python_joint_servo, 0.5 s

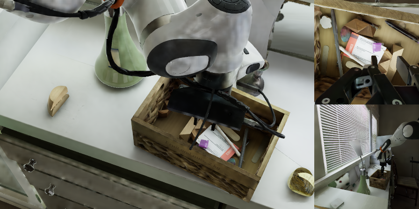R joints -11 21 -20 -114 9 133 -55, 523 -304 120, -1 0 -100, -32 95 0, 36. Camera 78 -532 879, 45 36 -82, 63 -77 0
arm.servo_j([-0.198, 0.360, -0.344, -1.986, 0.157, 2.325, -0.966])
arm.gripper.move(0.036)

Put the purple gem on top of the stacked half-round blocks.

arm.servo_j([-0.209, 0.389, -0.333, -1.965, 0.165, 2.339, -0.972])
